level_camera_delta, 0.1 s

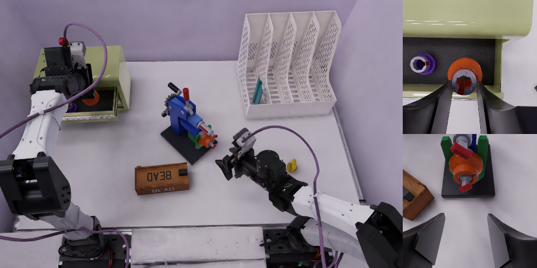R 94 835 413, -66 28 69, 73 1 69, 60. L -345 737 585, -7 70 71, 99 0 10, 32. Camera 952, 2 86 51, 100 -2 0

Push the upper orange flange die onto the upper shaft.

R499483497506495501526 L514492503497500490486
